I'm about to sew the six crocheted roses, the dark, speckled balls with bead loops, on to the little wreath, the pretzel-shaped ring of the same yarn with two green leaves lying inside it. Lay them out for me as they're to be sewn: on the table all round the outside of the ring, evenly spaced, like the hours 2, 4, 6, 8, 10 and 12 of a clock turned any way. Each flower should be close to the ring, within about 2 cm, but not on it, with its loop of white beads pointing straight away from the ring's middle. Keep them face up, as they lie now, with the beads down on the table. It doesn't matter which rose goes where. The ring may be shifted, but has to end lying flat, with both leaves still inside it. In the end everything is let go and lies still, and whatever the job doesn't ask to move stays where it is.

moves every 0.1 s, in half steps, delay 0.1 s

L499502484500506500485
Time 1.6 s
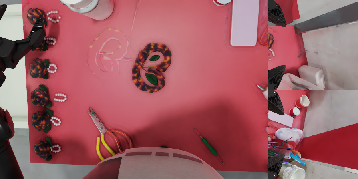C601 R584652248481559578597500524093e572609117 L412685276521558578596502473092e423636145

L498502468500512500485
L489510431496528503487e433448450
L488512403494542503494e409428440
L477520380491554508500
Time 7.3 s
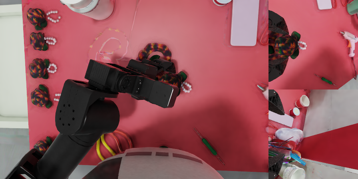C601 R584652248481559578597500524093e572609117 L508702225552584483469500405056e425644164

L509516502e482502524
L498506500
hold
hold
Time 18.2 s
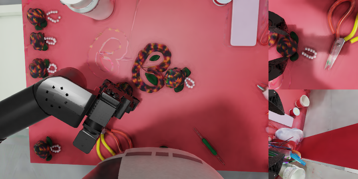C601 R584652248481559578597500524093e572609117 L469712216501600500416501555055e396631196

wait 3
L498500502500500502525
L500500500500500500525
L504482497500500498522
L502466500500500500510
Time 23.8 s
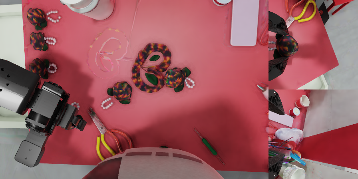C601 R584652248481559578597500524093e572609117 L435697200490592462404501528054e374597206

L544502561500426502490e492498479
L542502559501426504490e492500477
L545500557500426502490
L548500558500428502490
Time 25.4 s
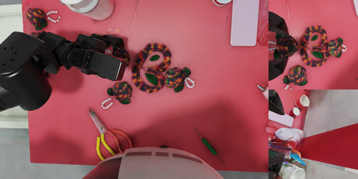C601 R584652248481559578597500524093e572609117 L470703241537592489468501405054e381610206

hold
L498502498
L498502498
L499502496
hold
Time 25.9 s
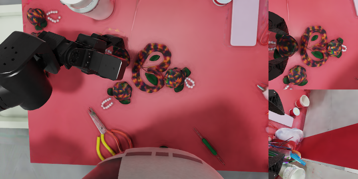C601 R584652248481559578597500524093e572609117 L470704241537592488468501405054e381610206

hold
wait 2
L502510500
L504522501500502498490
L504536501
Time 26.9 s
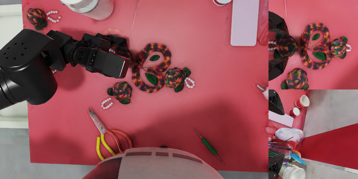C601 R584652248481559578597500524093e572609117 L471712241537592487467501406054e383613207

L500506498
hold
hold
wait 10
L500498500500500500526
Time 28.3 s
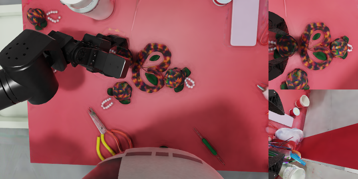C601 R584652248481559578597500524093e572609117 L471712241537592487467501406054e383614206

L500498500500500500526
L500484500500500500522
L502468502500500500510
L494444503
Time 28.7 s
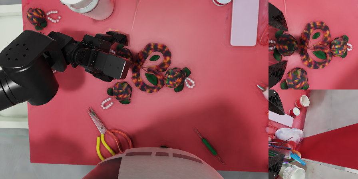C601 R584652248481559578597500524093e572609117 L471710239537592487466500406078e382612206

L485428507502496498500
L445438502501490496500
L414454496501486494500
L376480489499480494500
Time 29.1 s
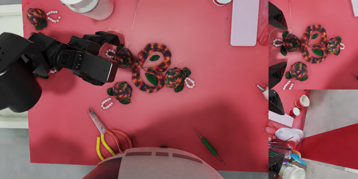C601 R584652248481559578597500524093e572609117 L462699239541591488472500404079e375602200

L363490485499478492500
L348500484497474493500
L348500484497472493500
L348504484499474494500
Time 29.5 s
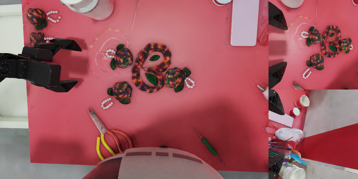C601 R584652248481559578597500524093e572609117 L436697235550586495488501401079e366584189

L350506480499476494500
L370512480497480496500
L389518484498486500500
L435518490500492498500
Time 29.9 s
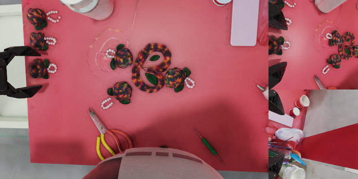C601 R584652248481559578597500524093e572609117 L412699232554584501501501400079e364575184

L460522495
L490512500
L500504502
L503498504
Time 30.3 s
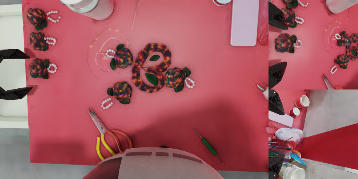C601 R584652248481559578597500524093e572609117 L406702231554584502503500400079e365577184

L503498504
L503498504
L505498503
L502498502
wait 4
L500514502
L499528504
L498546502
L498556498
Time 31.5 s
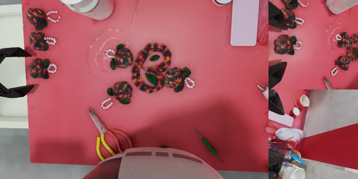C601 R584652248481559578597500524093e572609117 L407706233555584503503501400079e365580185

L499546496
L497530494
L495514497
L497506494
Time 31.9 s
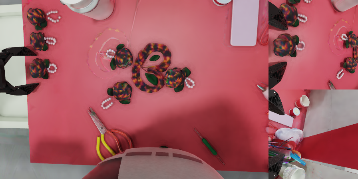C601 R584652248481559578597500524093e572609117 L407712232555584502503501400079e366586187

L497504496
L497504496
L499502496
L499502494
L499502496
hold
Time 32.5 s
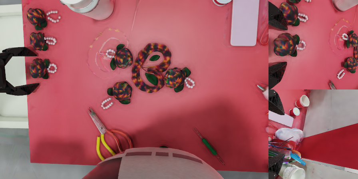C601 R584652248481559578597500524093e572609117 L407713232555584502503501400079e366586187

hold
hold
L498500500500500500460
L500500500500500500460
L500498500500500500460
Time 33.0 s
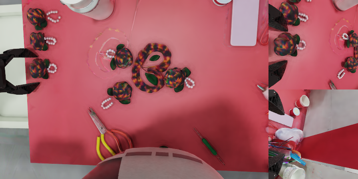C601 R584652248481559578597500524093e572609117 L406713232554584502503501400054e366586187

L500498500500500500478
L500484500500500500481
L500470500500500500481
L504446501500504500481
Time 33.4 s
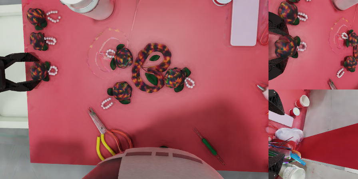C601 R584652248481559578597500524093e572609117 L407711231554584501503500400052e366583186

L511430504502506500490
L542436498502516500490
L571452487502526500490
L606470480502538498490
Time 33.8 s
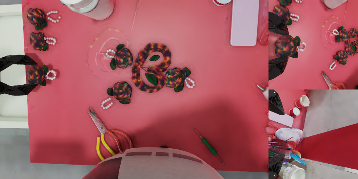C601 R584652248481559578597500524093e572609117 L414700229554584495491499400052e365578185

L617486474502546498490
L632492475503552495490
L632492475501556496490
L628492478501558496490
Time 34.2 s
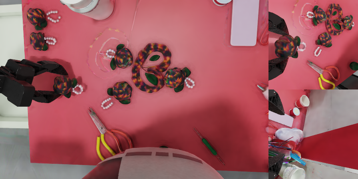C601 R584652248481559578597500524093e572609117 L436699221547584475456498410052e367585189

L626492480503558495490
L626494478503556495490
L626494476501556496490e562614545
L629494469501558496490e580620546
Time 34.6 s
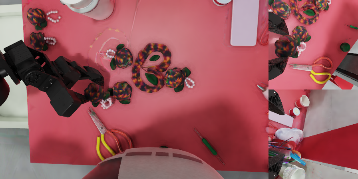C601 R584652248481559578597500524093e572609117 L456699216535584460426498432052e373601197

L633494473501554494490
L631498471499550496490
L629504471499546496490
L611514473499536496490
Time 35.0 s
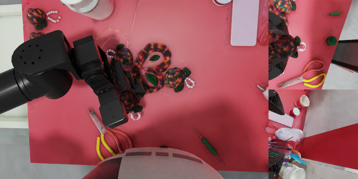C601 R584652248481559578597500524093e572609117 L483699209517584448405499468052e394623208

L590522479502528498490
L551526488500516500490
L527524493500508500490
L506516501
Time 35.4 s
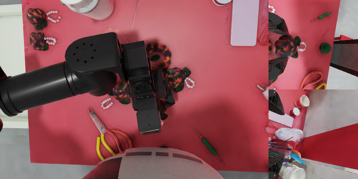C601 R584652248481559578597500524093e572609117 L494703206511584446402500481052e408630214

L504504499e502496510
Le498494511
hold
hold
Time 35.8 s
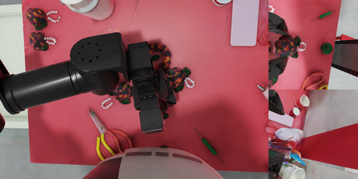C601 R584652248481559578597500524093e572609117 L495704205510584447402500482052e409630216

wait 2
L499510504
L499522506
L497536507
L501540504
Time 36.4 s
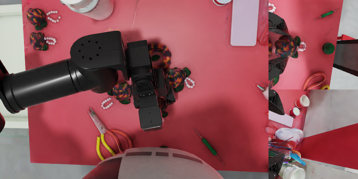C601 R584652248481559578597500524093e572609117 L495708206511584447402500481052e410630216

L500532502
L502522498
L504510497
L503504495
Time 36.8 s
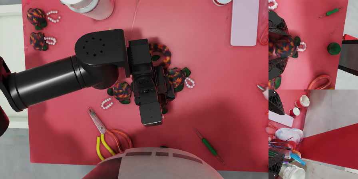C601 R584652248481559578597500524093e572609117 L494713207510584447402500481052e411631216

L504502497
L502502498
L502502498
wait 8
L500498500500500500532
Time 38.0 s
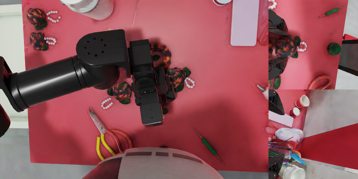C601 R584652248481559578597500524093e572609117 L495713207510584447402500481052e411631216

L498498502500500500532
L498484502500500500527
L498468502500500500512
L493446505502502500500
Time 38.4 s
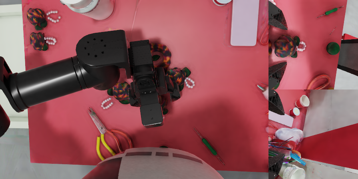C601 R584652248481559578597500524093e572609117 L495710206510584446402500482083e410630216

L487432509504504499500
L454438517508514500500
L423454523512522500500
L390478531516532501500e434442515
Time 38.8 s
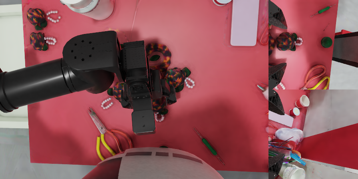C601 R584652248481559578597500524093e572609117 L486699208504586450400500492083e403625217

L374490532518538501500e431436513
L367498540522544500500
L372500543524546497500
L379500549524548496500
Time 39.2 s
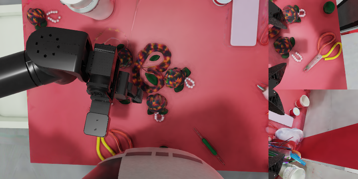C601 R584652248481559578597500524093e572609117 L462698215493593464403502524083e391614218

L382498553523548494500
L388496562523548492500
L389496570520548490500
L393496579520546488500
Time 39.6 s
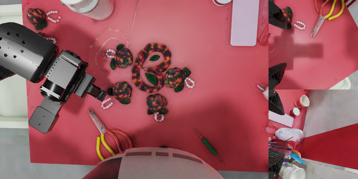C601 R584652248481559578597500524093e572609117 L440699225490598482419502559083e382604215

L392494586520544488500
L396492587516540487500
L398492585513540485500
L399498580512534488500e457432455
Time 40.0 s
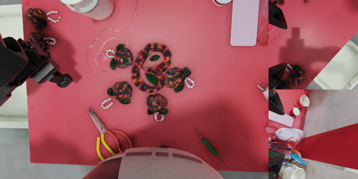C601 R584652248481559578597500524093e572609117 L424700239495600494436502576083e376597210

L395502579510534490500e461434455
L417506555505528493500e473454466
L442512527502518498500e486476478
L472510503
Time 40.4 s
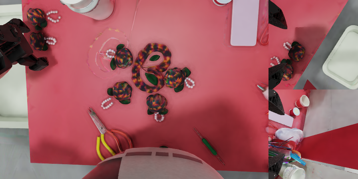C601 R584652248481559578597500524093e572609117 L408702251500600500451500587083e371590205

L494502499
L496498503
L498498502
L498498502
L498498502
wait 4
L498512502
L498526502
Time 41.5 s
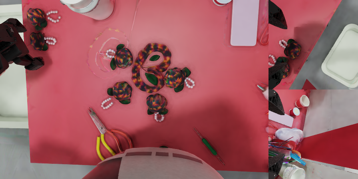C601 R584652248481559578597500524093e572609117 L408703251500600500450500587083e371589204

L498546498
L502556498
L499544496
L501528494
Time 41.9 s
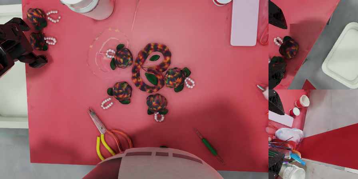C601 R584652248481559578597500524093e572609117 L407712252500600500450500587083e372592205

L502514498
L504508497
L502504498
L504504497
